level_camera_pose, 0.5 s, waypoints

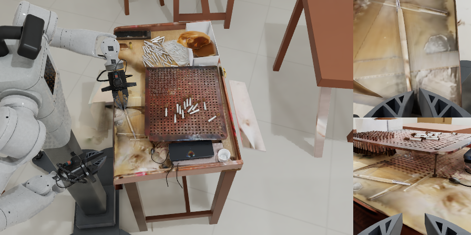R -279 1156 578, 73 21 65, 67 0 -75, 21. L -228 1193 837, 17 70 -69, -97 0 -24, 15. Camera 1203, 0 84 55, 100 0 0
R430789395573521565567500425021 L443798459517570431403500476015

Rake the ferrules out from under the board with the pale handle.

R430789394573521565567500425020 L443796458516570431403500477014
